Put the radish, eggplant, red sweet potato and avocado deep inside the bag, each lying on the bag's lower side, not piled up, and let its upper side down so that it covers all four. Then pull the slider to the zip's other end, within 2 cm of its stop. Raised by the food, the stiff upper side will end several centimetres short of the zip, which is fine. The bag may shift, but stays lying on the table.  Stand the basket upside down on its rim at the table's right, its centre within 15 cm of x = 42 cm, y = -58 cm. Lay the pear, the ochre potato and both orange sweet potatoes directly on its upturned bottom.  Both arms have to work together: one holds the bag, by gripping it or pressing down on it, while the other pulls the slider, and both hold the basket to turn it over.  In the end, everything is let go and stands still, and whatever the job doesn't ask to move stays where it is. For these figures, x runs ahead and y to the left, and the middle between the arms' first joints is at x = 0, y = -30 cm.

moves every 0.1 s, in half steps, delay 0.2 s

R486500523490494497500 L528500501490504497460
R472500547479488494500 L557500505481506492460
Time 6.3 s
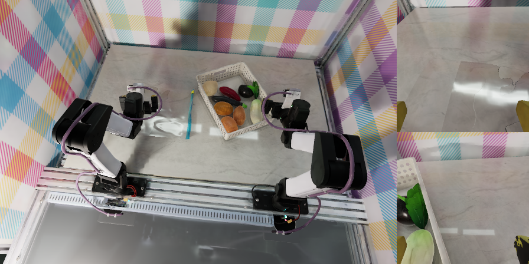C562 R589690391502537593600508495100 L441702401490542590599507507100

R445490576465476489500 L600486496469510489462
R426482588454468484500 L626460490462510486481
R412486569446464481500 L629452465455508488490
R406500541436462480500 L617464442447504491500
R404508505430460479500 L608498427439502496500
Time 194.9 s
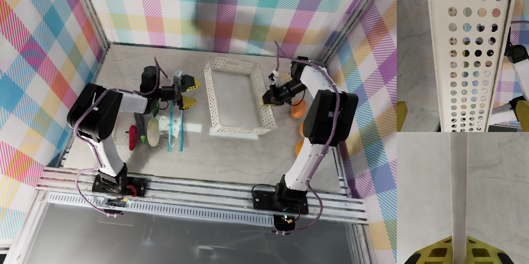C562 R574694388452587511588547513005 L504676387598517512517401499099

L541502510504500496500
L546502518504498496500
L546498524506496495500
L549486529508496495500
L535480529510496495500
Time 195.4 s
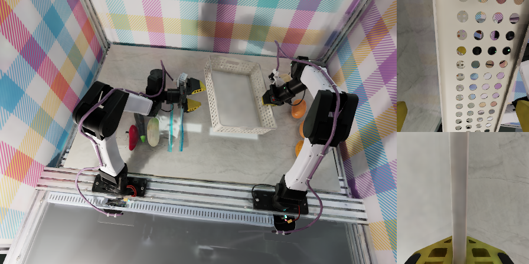C562 R574694388452587511587547513005 L511680385598517510517402500099

L531484527508496495500
L529488525506496495500
L532490523504496498500
L526488522
L526490518
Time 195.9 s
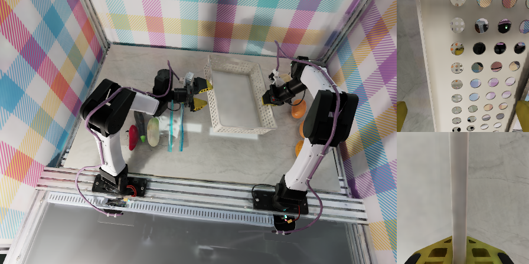C562 R575694388452587512587547513005 L517679387598516512516401498099

R496500498 L528490515
R494500499 L532490515
R492500497 L535492513
R490500497 L539492512
R487502495 L535492509
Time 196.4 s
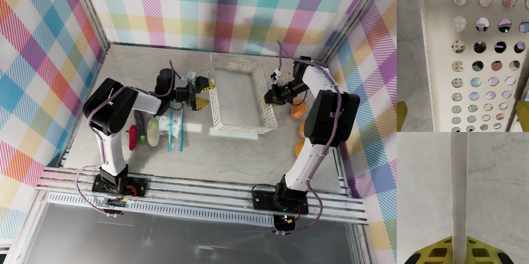C562 R576694389452587514588546512005 L518679388598516513516401498099

R483500494 L531492507
R479500492496494500496 L528490503
R479500492496494502496 L528490503
R479500492496494502496 L528490503
R479500492496494502496 L528490503
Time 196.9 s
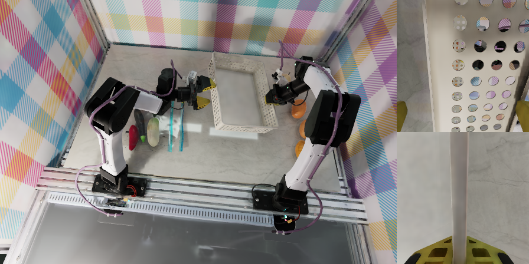C562 R577694389453587514588546511005 L519679389598516514517401499099

R479500492496494502496 L528490503
R479500492496494502496 L528490503
R479500492496494502496 L504488500504504498500
R479500492496494502496 L482488498506506499500
R479500492496494500496 L476478500508506503500
R479500492496494502496 L472468505509508505500
R483500494 L480470502506508503500
R489500493 L490472503506506501500
R495500492 L507474505508506499500
R495500494 L517474508508504499500
R495500494 L525476512506504499500
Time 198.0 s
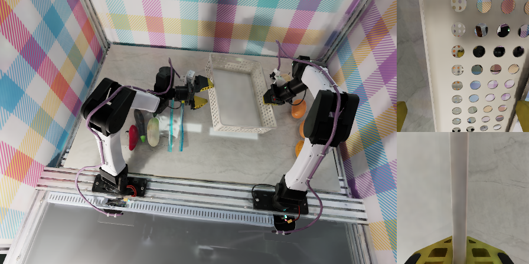C562 R575694389452587513588546513005 L516679389598519512519402497100

R495500492 L533476513506504497500
R495500492 L537478512508504497500
R493502493 L541484510508502497500
R491502493 L543486506506502497500
R489502493 L545488504506504497500
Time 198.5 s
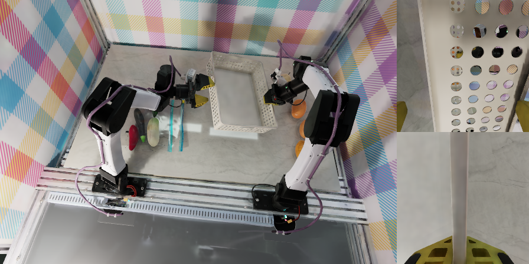C562 R576694389452586514587547512005 L518678390598518512519402497099

R487502493496494498496 L544488502506504497500
R483502492496494498496 L546488502506504497500
R481502492496492500496 L546488500506504497500
R479502492498492500496 L546486500506506497500
R475500492498492500496 L544484498506506497500
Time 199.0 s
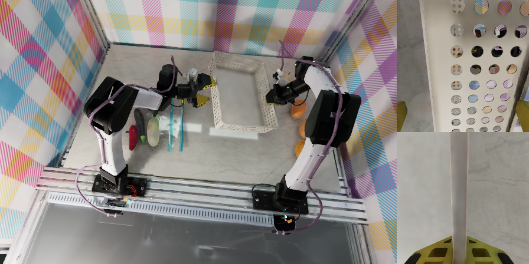C562 R578694389453587515588546510005 L519679391597519513520402497100

R473500493498490502496 L542484496506506497500
R473500491498490502496 L539484492506506497500
R473500491498488502496 L539484492506506497500
R471500491498488502496 L539484490504508498500
R471500491498488502496 L539484490506508497500
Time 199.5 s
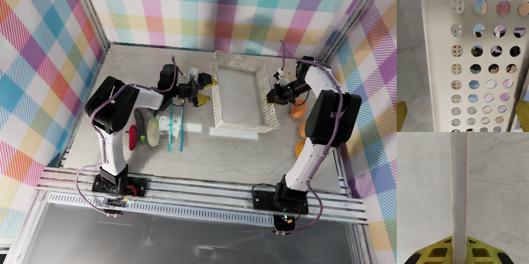C562 R578694390453587515588546509005 L520679392597519514520402497100

R471500491498488502496 L539484490506508497500
R471500491498490502496 L514488495506510497500
R471500491498488502496 L494492497506512495500
R471500491498488502496 L490492497506514495500
R473500491498490502496 L477490494506514497500
R477500490498490500496 L469490493506510497500
R483500492498492500496 L465490493504506498500
R487502491496494500496 L465488491502506500500
R493500491 L473482493504506498500
